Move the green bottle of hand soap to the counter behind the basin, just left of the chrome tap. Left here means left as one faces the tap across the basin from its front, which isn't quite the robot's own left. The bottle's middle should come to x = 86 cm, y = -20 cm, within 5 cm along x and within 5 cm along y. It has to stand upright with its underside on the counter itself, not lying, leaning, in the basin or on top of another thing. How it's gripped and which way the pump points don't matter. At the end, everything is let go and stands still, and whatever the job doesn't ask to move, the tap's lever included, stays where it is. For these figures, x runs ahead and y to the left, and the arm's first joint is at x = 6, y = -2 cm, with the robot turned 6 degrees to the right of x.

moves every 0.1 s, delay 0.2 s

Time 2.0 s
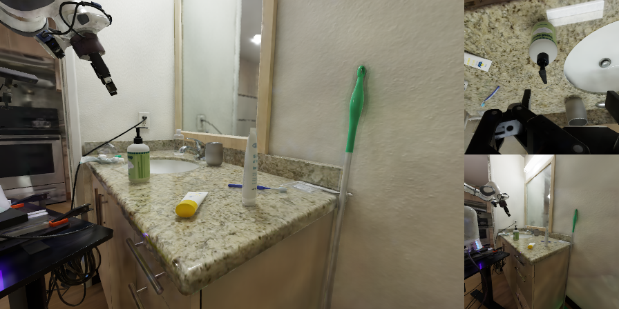C508 R409484412537591520451500587088e292427322

R504509502
R502503500
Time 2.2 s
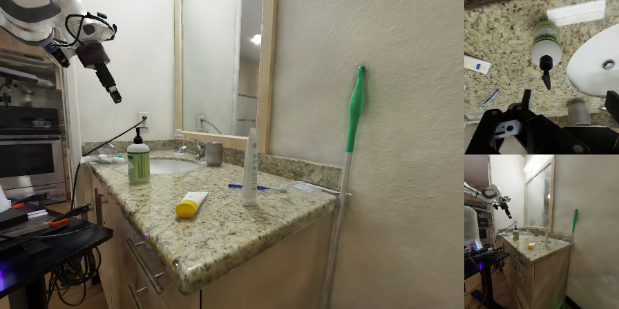C508 R411490412537591520451500587088e293424324

R501499499
hold
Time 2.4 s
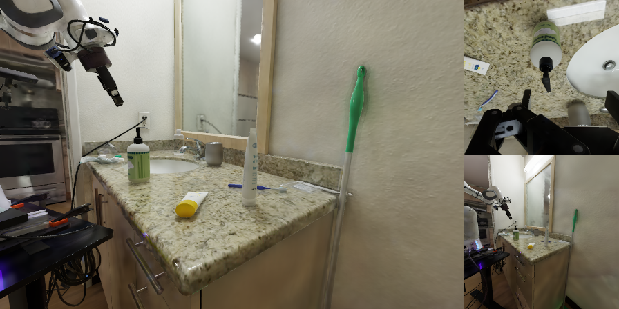C508 R412491412537591521451500587088e294423325

hold
hold
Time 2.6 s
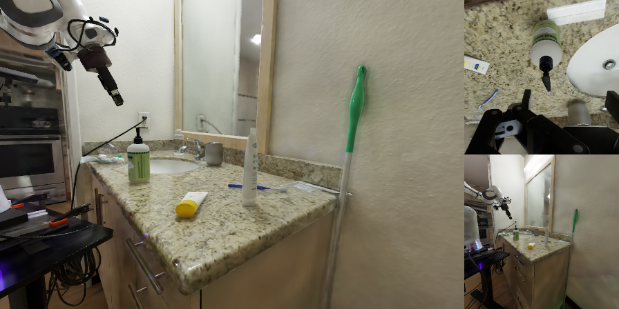C508 R412491412537591521451500587088e294423325

R505508498
R509516497
R516526497
R518529498
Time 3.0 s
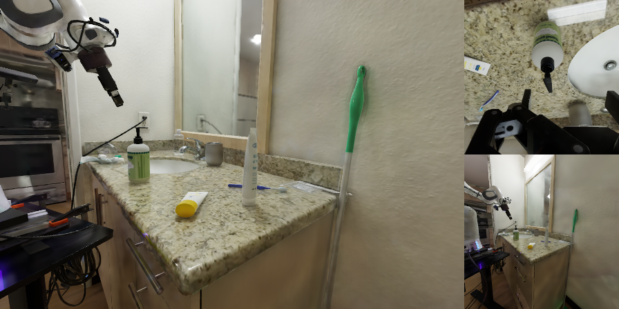C508 R413493412537591520451500587088e295422326

R518530499501500500493
R517530501501500500493
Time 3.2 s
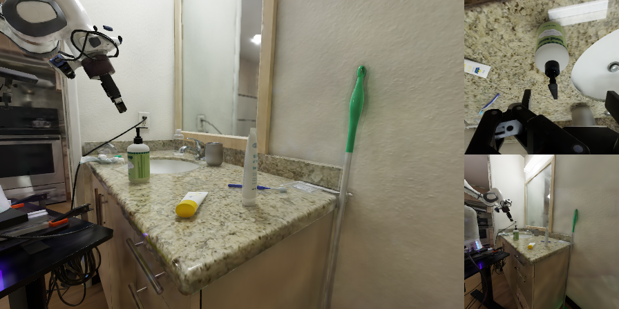C508 R416498411537591520451500587088e298418329

R515528503500500500486
R513526505500500499491
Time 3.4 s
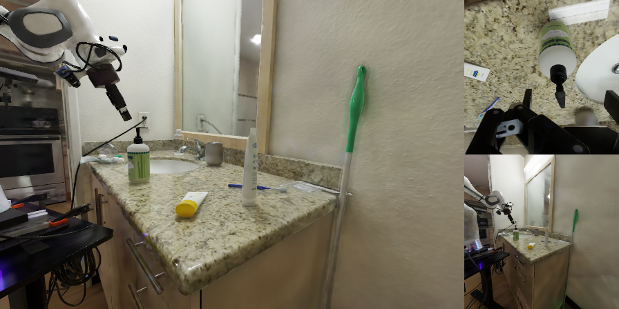C508 R419505411537591521451500587084e302413334

R510520505500500499487
R508517504500500499494
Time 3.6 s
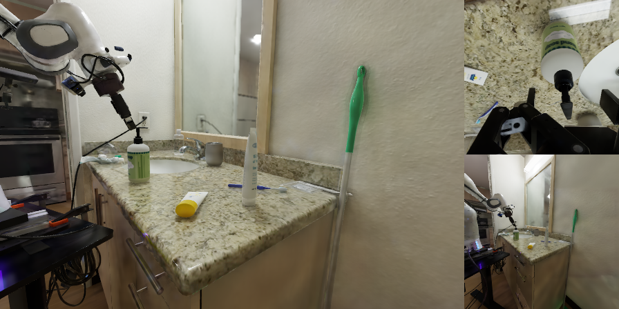C508 R422510411536591521451500587075e308408338

R506511503500500500494
R505508503e516495505
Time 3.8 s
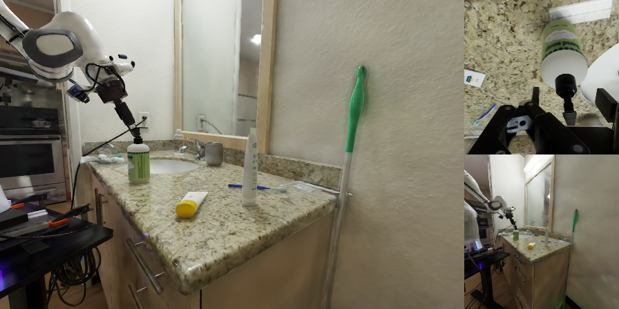C508 R423515412537591521451500587068e313405343

R504503501500501500460e510498500
R502501501500500500460
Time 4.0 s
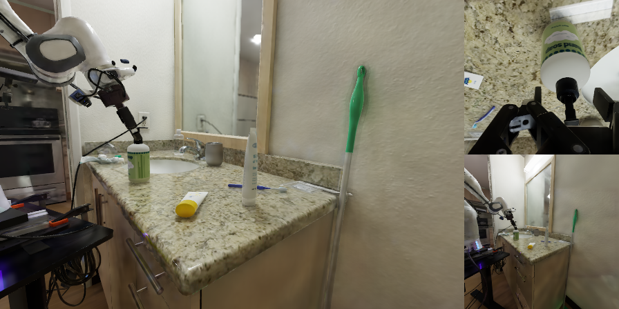C508 R424517413537591521451500587065e316403345

R501500501500500500460
R501501501500500500460
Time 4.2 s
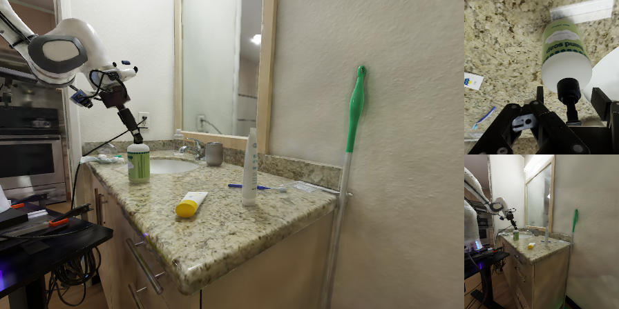C508 R425517413537591520451500587056e318403344

R501501501500500500470
R501501501500500500480
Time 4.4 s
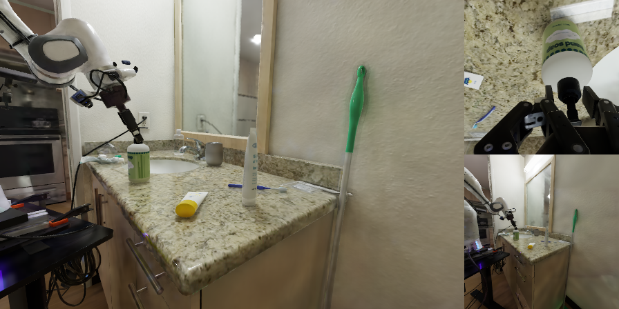C508 R425517413537591520451500587037e318403344

R500501501500500500485
R500501501500500500485
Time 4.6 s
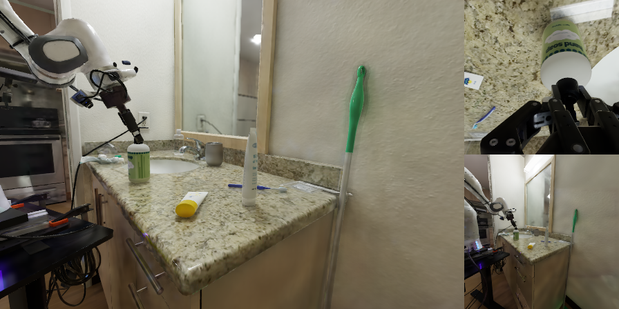C508 R425517413537591520451500587027e318403345

R500501501500500500485
hold
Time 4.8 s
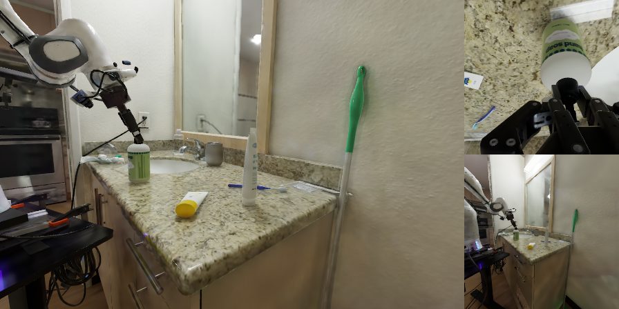C508 R425517413537591520451500587027e318403345

hold
hold
hold
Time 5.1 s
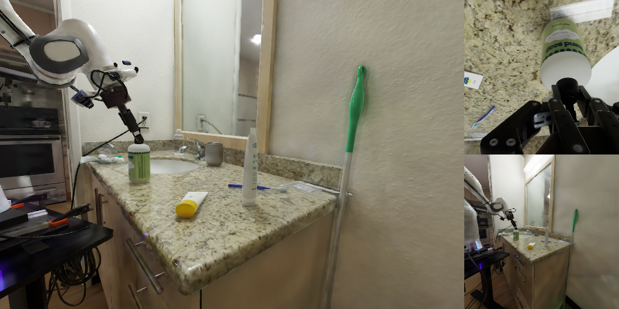C508 R425517413537591520451500587027e318403345

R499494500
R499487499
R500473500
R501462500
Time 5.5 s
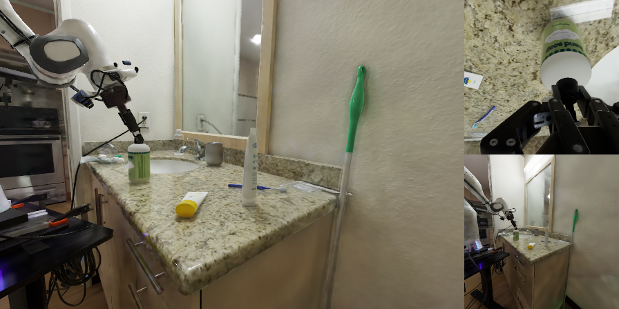C508 R425517413537591520451500587027e318403344

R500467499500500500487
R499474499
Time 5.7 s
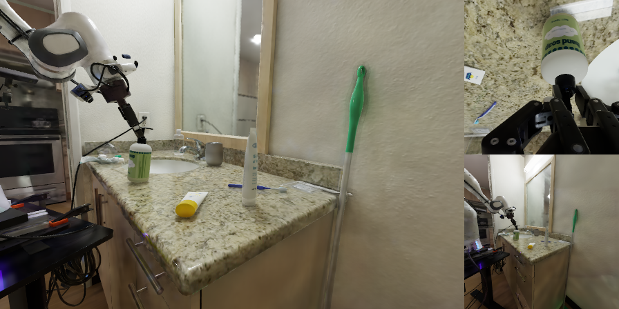C508 R425511413537591520451500587020e314405341

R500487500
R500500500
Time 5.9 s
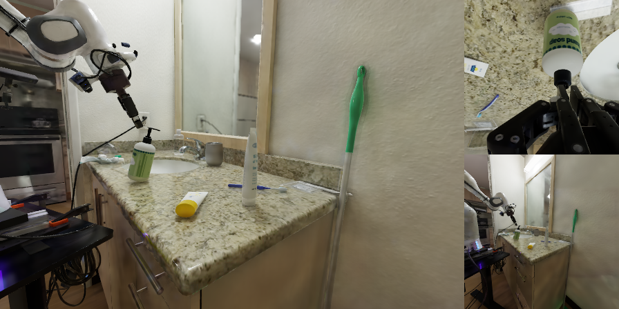C508 R425505413537591520452500587012e311408337

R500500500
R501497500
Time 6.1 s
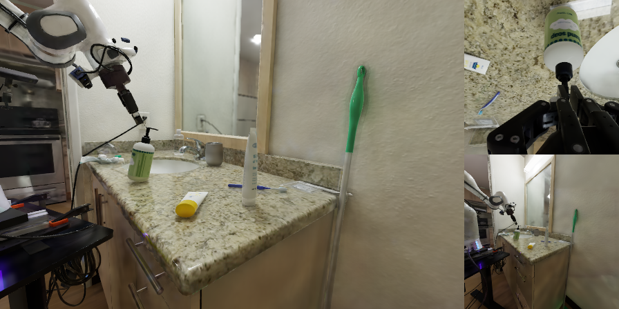C508 R425503413537591520452500587012e310409336

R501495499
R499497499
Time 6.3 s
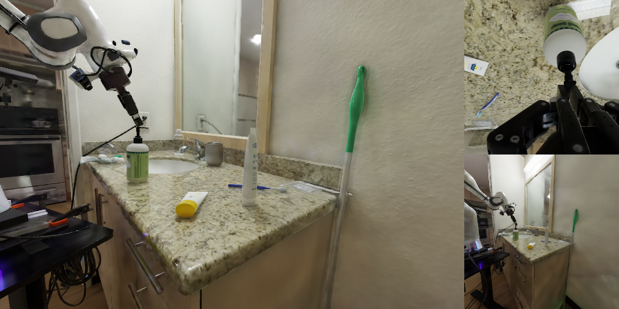C508 R425504413537591520452500587012e310408336

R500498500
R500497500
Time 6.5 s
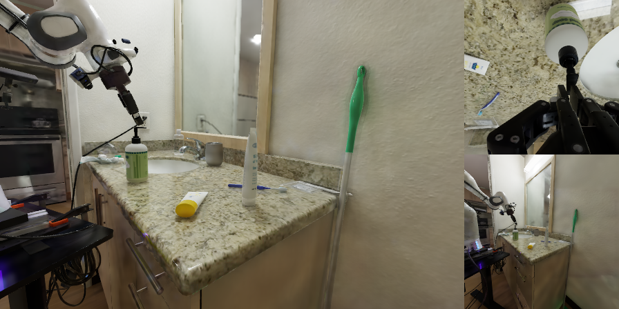C508 R425504413537591520452500588012e310408336

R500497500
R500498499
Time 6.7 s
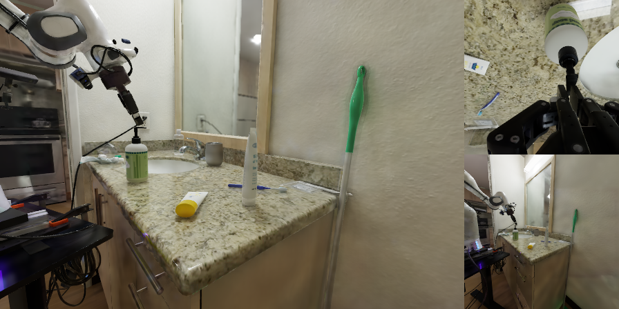C508 R425503413537591520452500587012e310408336

hold
hold
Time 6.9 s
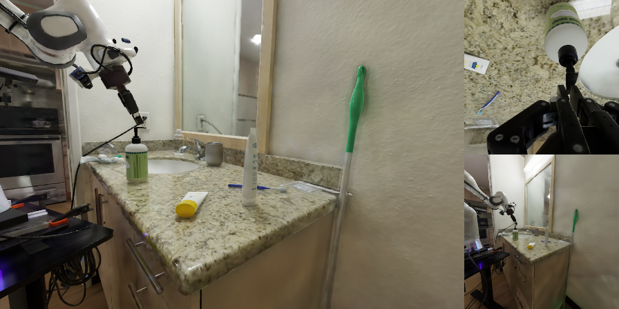C508 R425503413537591520451500587012e310409336

hold
R498499500500500500540
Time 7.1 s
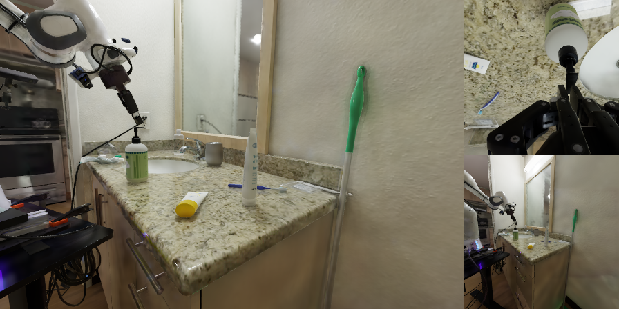C508 R425503413537591520451500587012e310409336

R497499501500500500540
R495500501500500500540
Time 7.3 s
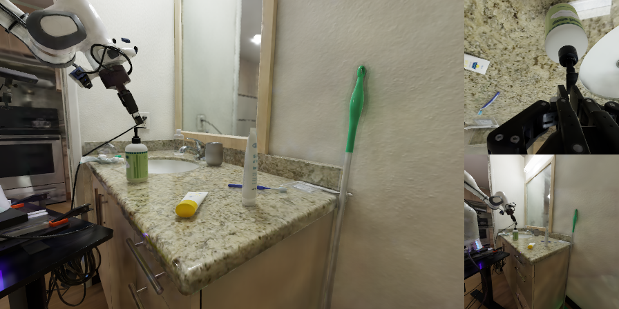C508 R425503413537591520451500587013e310409336

R494501501500500500540
R495508501500500500537
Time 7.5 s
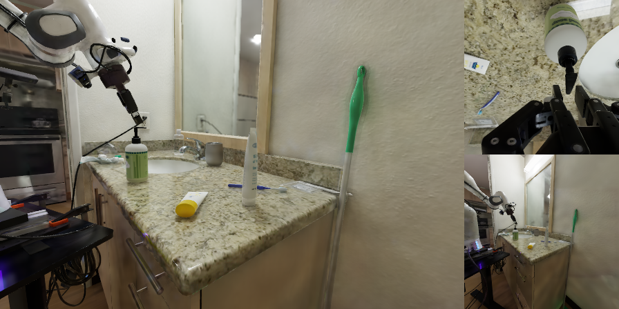C508 R425503413537591520451500587028e309409335

R497515500500500500528
R500523500500500500518
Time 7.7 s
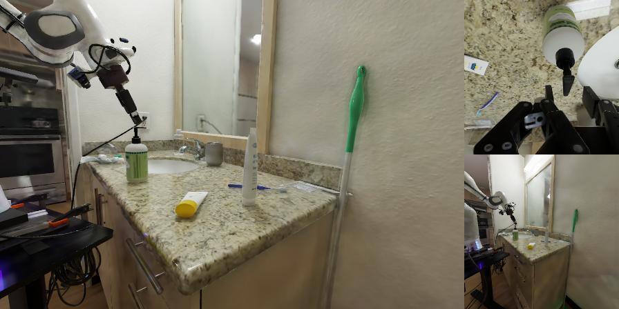C508 R424503413537591521451500587046e309409335

R502526500500501499509
R502522501
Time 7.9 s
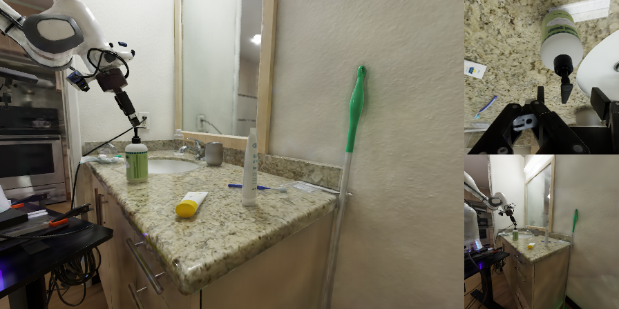C508 R423507413537591521451500587065e310409336

R501518500e514492510
R501512500e511495505
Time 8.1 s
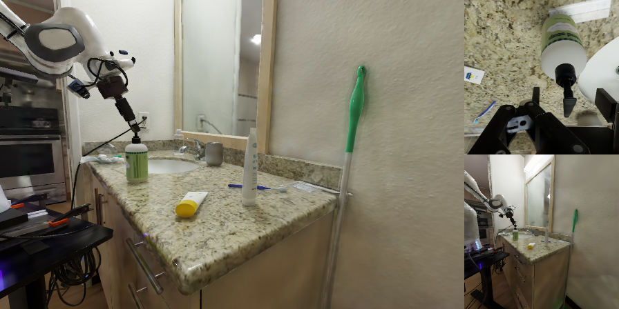C508 R423512413537591521451500587070e312406339

R501509500
R501505501500500500460
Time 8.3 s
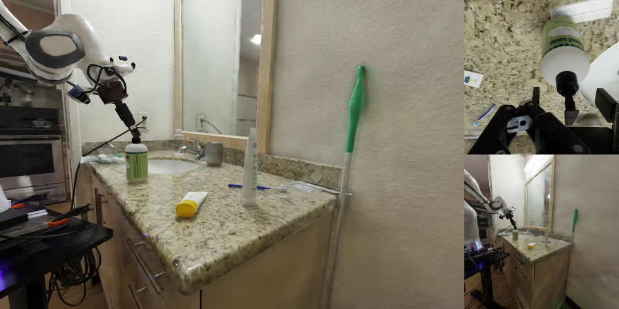C508 R423515413537591520452500587070e314405341

R501503501500500500460
R501501500500500500460
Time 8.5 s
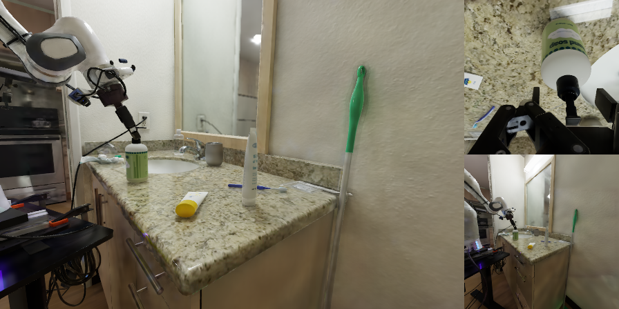C508 R423516413537591520451500587068e316405342

R501501500500500500460
R501501500500500500460
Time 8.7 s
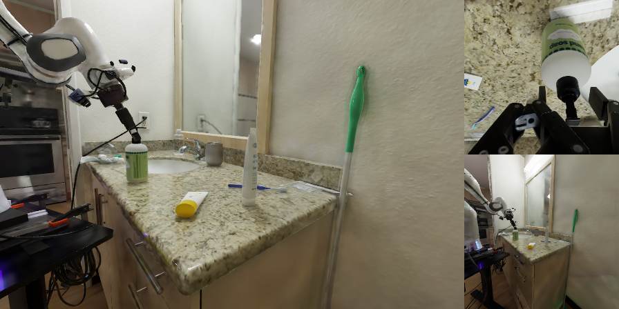C508 R423517413537591520451500587052e316404342

R500501501500500500463
R500501501500500500472
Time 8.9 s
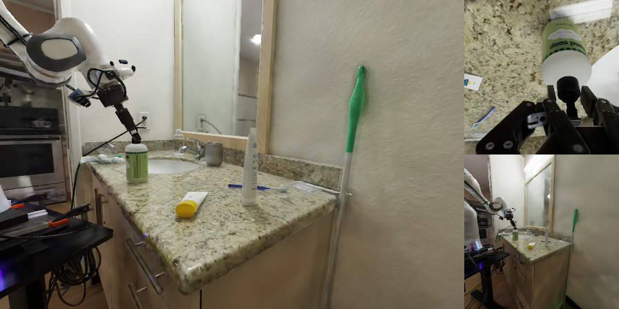C508 R423517413537591520452500587032e316404342

R500501500500500500473
R500501500500500500473
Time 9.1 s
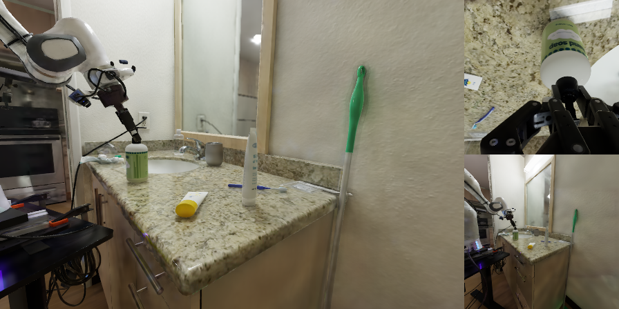C508 R423517413537591520451500587027e317404342

R500500500e504501494
R500499500e503502492
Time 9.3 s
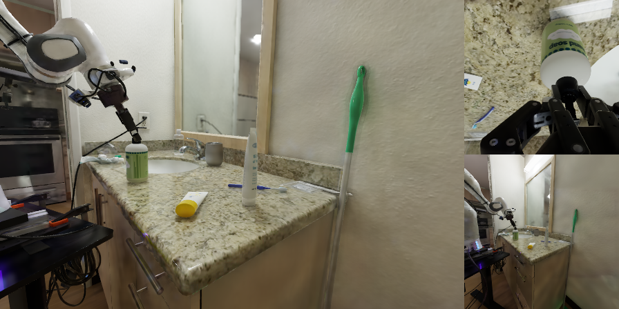C508 R423517413537591520451500587027e317404342

R500498500
R499497499
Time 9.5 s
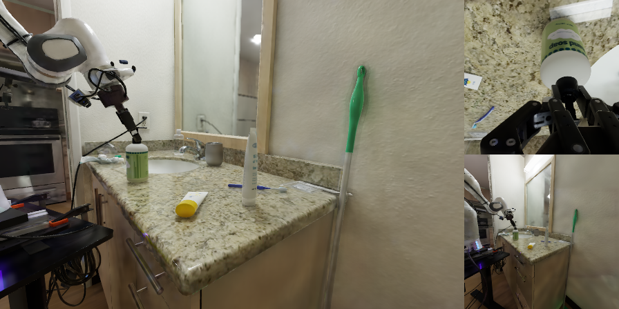C508 R423517414537590521451500587027e317404341

R499495500
R499494500
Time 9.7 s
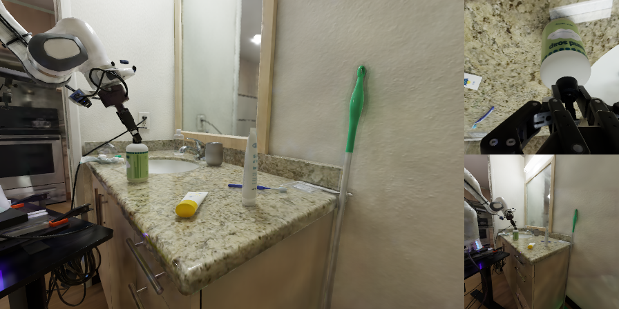C508 R423517414537591520451500587027e318405340

R500494500
R500496500
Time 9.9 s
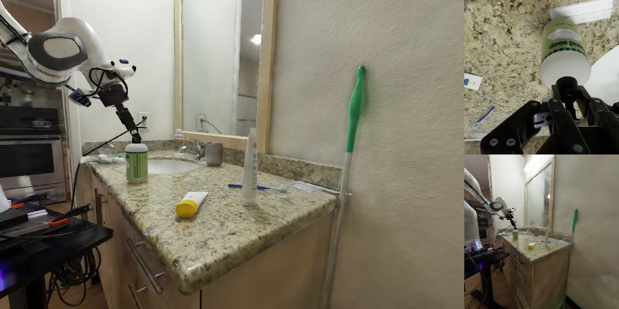C508 R423516413537591520451500587027e317405340

R500496500
R500497500
